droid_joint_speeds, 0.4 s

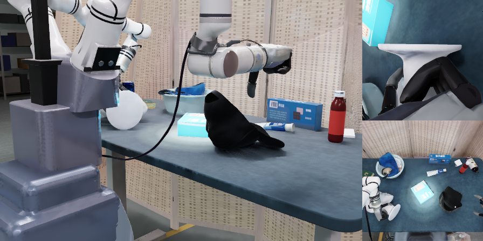R joints 4 -57 3 -96 -93 87 4, 325 -393 224, 46 50 -73, 83 5 55, 102, tips -11 68 146, -16 158 149, -24 77 90, -37 79 78, -57 77 76. L joints -78 -94 -19 -15 -128 107 57, 325 220 75, 35 -44 -83, -75 41 -53, 73, tips 7 80 137, 20 140 151, 24 78 82, 34 88 69, 51 86 60. Camera -539 -940 333, 70 68 -21, 70 -71 0

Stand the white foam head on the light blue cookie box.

[0.00, 0.00, 0.00, 0.00, 0.00, 0.00, 0.00, 0.00, 0.000, 0.000, 0.000, 0.000, 0.000, 0.000, 0.000, 0.000, 0.000, 0.000, 0.000, 0.000, 0.000, 0.000, 0.000, 0.03, 0.24, -0.02, -0.44, -0.03, -0.14, -0.16, 0.73, 0.000, 0.000, 0.000, 0.000, 0.000, 0.000, 0.000, 0.000, 0.000, 0.000, 0.000, 0.000, 0.000, 0.000, 0.000]
